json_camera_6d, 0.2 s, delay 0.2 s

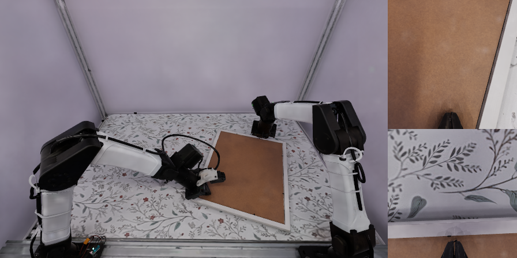R 330 34 907, 18 42 89, 94 20 -28, 0. L 51 238 691, 63 59 50, 0 65 -76, 0. Camera 650, -2 -77 -63
{"right": {"position": [0.330, 0.034, 0.907], "rotation": [0.297, -0.886, 0.355, 0.938, 0.200, -0.284], "gripper": 0.000}, "left": {"position": [0.051, 0.238, 0.691], "rotation": [0.773, -0.484, -0.409, 0.004, 0.649, -0.761], "gripper": 0.000}}

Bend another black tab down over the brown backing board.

{"right": {"position": [0.328, 0.032, 0.912], "rotation": [0.296, -0.883, 0.365, 0.939, 0.198, -0.283], "gripper": 0.000}, "left": {"position": [0.042, 0.251, 0.695], "rotation": [0.806, -0.461, -0.371, 0.003, 0.630, -0.777], "gripper": 0.000}}
